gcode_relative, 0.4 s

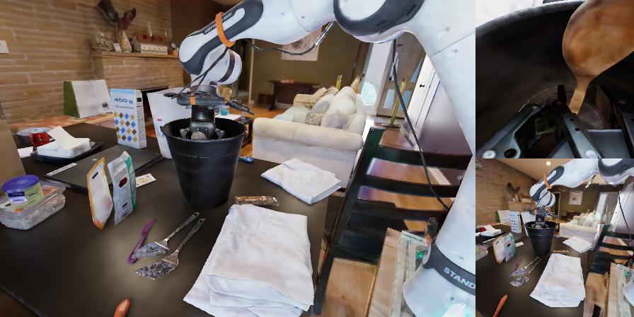R 639 32 194, -26 34 -90, 81 59 -2, 38. Camera 166 502 487, 53 -75 -40, -80 -59 4

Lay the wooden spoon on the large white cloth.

G91 G1 X-1.9 Y3.1 Z-8.5 A-0.4 B0.2 C-0.1 S37.6
